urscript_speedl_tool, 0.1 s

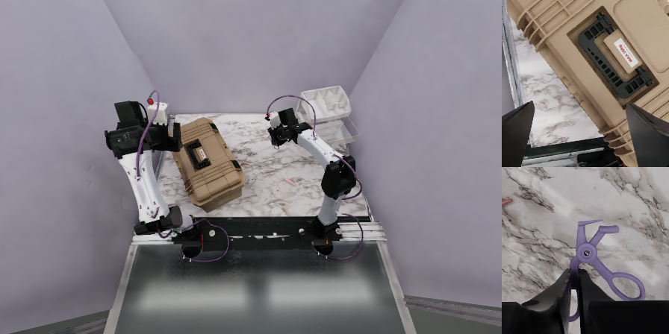R 126 794 605, -41 76 50, 76 -2 65, 6. L -305 582 437, 11 71 70, 99 0 -15, 86. Camera 953, 1 87 49, 100 -1 0

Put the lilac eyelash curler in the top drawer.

speedl(in_tool([-0.037, 0.073, -0.124, -0.14, -0.02, 0.15]), a=5) # right
rq_move(255) # right
speedl(in_tool([0.000, 0.000, 0.000, 0.00, 0.00, 0.00]), a=5) # left
rq_move(0) # left
